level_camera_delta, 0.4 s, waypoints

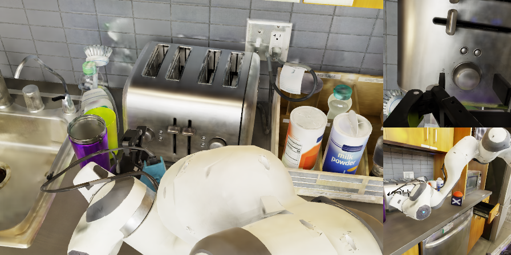R -113 713 711, 19 13 97, 9 99 -14, 63. Camera 818, 0 69 73, 100 0 0

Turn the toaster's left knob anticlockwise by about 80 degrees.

R501501512499499497500
